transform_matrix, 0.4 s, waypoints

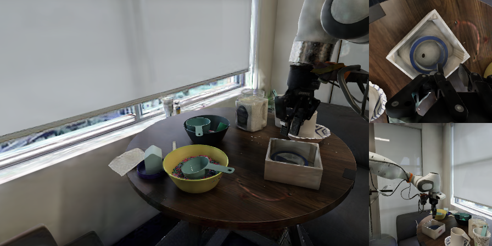R 505 67 130, 6 19 -98, 34 92 20, 33. Camera 291 621 393, 69 -61 -38, -68 -73 -7
matrix: -0.939 0.338 0.065 0.505 0.344 0.919 0.194 0.067 0.006 0.205 -0.979 0.130; gripper: 0.033

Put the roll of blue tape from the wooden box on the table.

matrix: -0.965 0.257 0.053 0.512 0.262 0.943 0.204 0.083 0.003 0.211 -0.978 0.090; gripper: 0.034
